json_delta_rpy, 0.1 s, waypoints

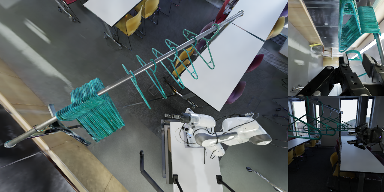R 504 -262 648, 99 -13 -1, 1 0 100, 30. Camera 665 -274 1329, 0 -19 -98, -100 -1 0

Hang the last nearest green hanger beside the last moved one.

{"done": true}
